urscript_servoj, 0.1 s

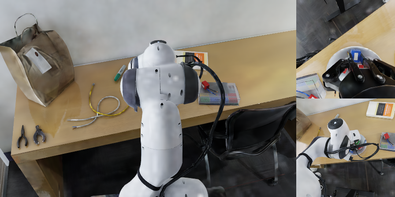R joints -1 27 -5 -110 0 130 20, 595 -75 55, -11 -4 -99, 45 89 -9, 31. Camera -342 69 1101, 68 -6 -73, -10 -100 -1
servoj([-0.0216, 0.4668, -0.0947, -1.9133, -0.0084, 2.2735, 0.3420])
rq_move(169)

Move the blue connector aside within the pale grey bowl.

servoj([-0.0278, 0.4918, -0.0921, -1.8929, -0.0020, 2.2901, 0.3411])
rq_move(255)
